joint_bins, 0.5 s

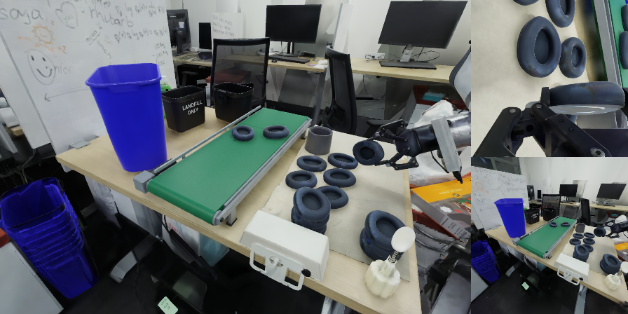R joints -1 31 -42 -135 98 105 -45, 485 -205 99, 69 51 -51, 58 2 81, 74. Camera 180 481 465, 72 -45 -53, -53 -85 0

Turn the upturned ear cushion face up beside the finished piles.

123 122 131 115 115 113 189 157
